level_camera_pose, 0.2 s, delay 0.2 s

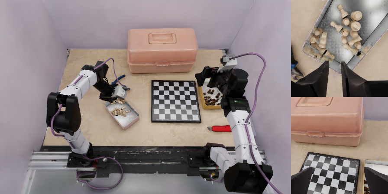R 288 678 505, -26 27 93, 96 15 22, 89. L -181 860 465, 46 89 -9, -26 4 -97, 21. Camera 956, 0 87 49, 100 0 0
R572669376474527593596515522089 L455715366546589491474504403021

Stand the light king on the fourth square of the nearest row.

L457716363547586482462501408020
